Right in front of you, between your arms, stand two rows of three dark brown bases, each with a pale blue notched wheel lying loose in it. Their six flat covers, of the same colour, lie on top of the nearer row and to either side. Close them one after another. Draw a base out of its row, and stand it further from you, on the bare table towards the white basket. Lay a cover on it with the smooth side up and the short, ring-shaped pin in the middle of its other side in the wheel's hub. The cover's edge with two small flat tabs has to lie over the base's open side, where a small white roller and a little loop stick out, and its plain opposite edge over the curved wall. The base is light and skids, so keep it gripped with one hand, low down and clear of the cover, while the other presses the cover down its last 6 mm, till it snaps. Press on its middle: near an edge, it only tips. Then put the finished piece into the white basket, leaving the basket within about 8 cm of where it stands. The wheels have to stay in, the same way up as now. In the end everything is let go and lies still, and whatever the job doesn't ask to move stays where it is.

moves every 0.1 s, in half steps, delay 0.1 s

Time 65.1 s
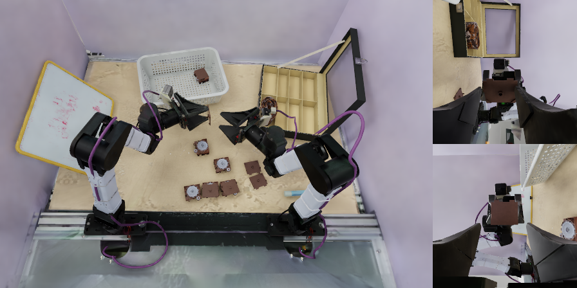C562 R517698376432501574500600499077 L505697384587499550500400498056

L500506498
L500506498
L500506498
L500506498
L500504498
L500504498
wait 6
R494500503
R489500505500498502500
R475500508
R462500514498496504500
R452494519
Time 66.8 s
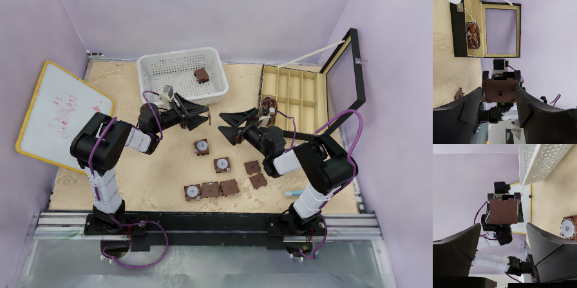C562 R514700375430502572501600498077 L505698384587500550500400499056

R452488523
R466490523
R476496520
R490500519496506502500
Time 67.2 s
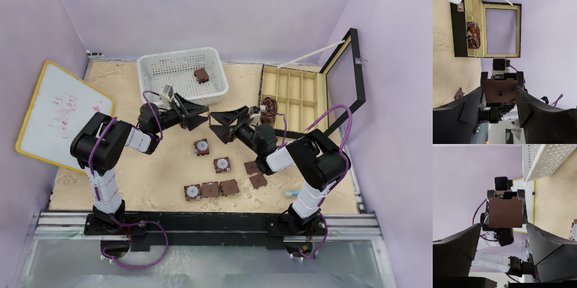C562 R508698376429500570500600500077 L505698384587500550500400499056

R494502518496506502500
R496502516
R496502516
R497502514
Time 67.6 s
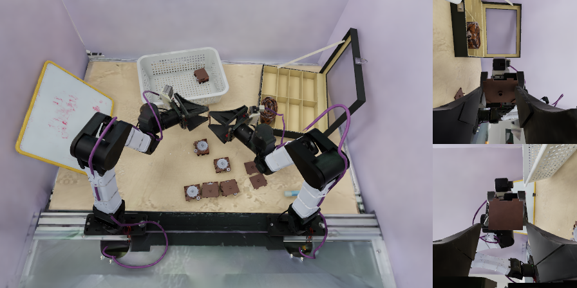C562 R507698377430500571500600500077 L505698384587500550500400499056

R497502514
R497502512496502500460
R499504508496500500460
R500504504498500500460
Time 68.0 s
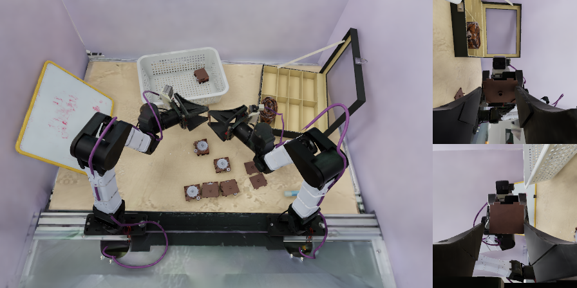C562 R507699378430501572499600498056 L505698384587500550500400499056

R500496502500500500460
R500496502500500500460 L500502500500500502523
R500496502502500500460 L500500500500500502523
R500496502 L500500500500500502522
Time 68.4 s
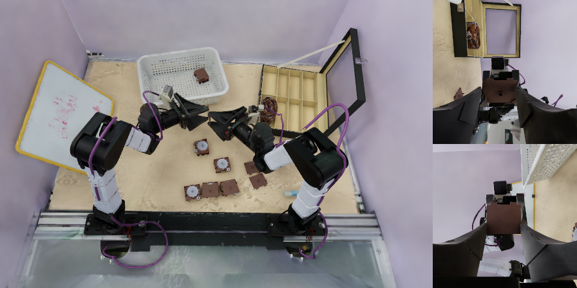C562 R506698379431501572499600498056 L505698384587501550500400501075

hold
R508504497 L492496495
R516504500 L485494491
R526506501505494490490 L473500483514504503500
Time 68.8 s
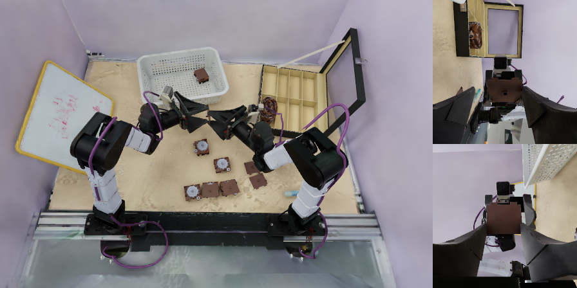C562 R506698379430501572499600498056 L504700383586502550501400502078

R536508499509490485490 L464500476524506506500
R540510498519482470490 L459510472543512516509
R535510489526472456490 L455512472560516522509
R516510475534458441490 L462514472580522528507
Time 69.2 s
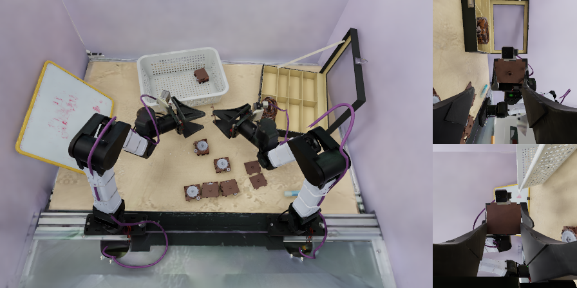C562 R513701381429506570509600501056 L500704379588504547508401492086

R505512472541450432490 L469520469591526531500
R499520470544444424490 L471530469597528535500
R501536466542442420490 L471542469599528538500
R507548465538444417490 L471552471597528539500
